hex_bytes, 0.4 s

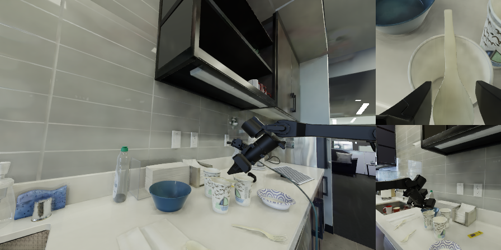R 181 134 526, -60 71 37, 53 0 85, 31. Camera 294, 0 -8 100, 100 -6 0

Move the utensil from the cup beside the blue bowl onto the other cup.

81880A8458008008009FF
